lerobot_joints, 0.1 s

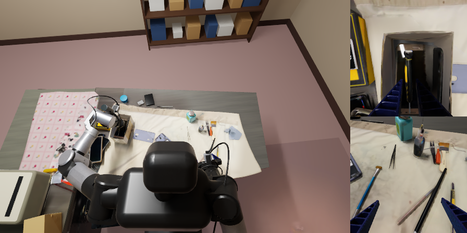R joints 48 -22 14 -142 -7 30 -89, 235 -220 103, 79 13 -60, 18 -98 2, 103. L joints -37 58 -30 -83 60 71 77, 459 343 86, 30 -5 -95, -17 -99 0, 24. Camera -27 -39 1243, 43 0 -90, 0 -100 0
{"right_j1.pos": 48.1, "right_j2.pos": -22.2, "right_j3.pos": 14.4, "right_j4.pos": -141.8, "right_j5.pos": -6.7, "right_j6.pos": 30.3, "right_j7.pos": -88.8, "right_grip.pos": 100, "left_j1.pos": -37.1, "left_j2.pos": 58.4, "left_j3.pos": -29.8, "left_j4.pos": -83.2, "left_j5.pos": 59.5, "left_j6.pos": 70.8, "left_j7.pos": 76.6, "left_grip.pos": 23}

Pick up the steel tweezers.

{"right_j1.pos": 48.1, "right_j2.pos": -22.2, "right_j3.pos": 14.4, "right_j4.pos": -141.8, "right_j5.pos": -6.7, "right_j6.pos": 30.3, "right_j7.pos": -88.8, "right_grip.pos": 100, "left_j1.pos": -37.5, "left_j2.pos": 61.8, "left_j3.pos": -27.8, "left_j4.pos": -88.1, "left_j5.pos": 61.7, "left_j6.pos": 74.2, "left_j7.pos": 74.7, "left_grip.pos": 23}
